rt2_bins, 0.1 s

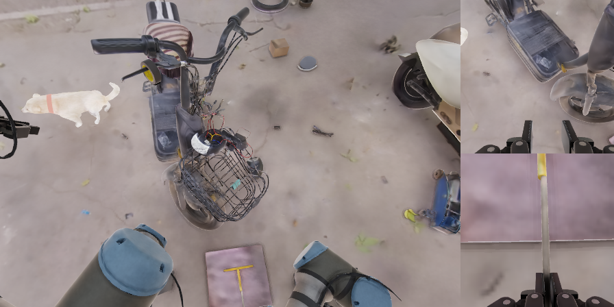R -160 -58 141, 15 2 -99, 15 -99 0, 9. L 394 560 942, 42 -17 -89, -37 -93 0, 32. Camera 77 21 1467, 43 1 -90, 2 -100 0

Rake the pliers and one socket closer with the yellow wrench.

0 138 129 143 128 133 128 255 128 128 128 128 128 128 163
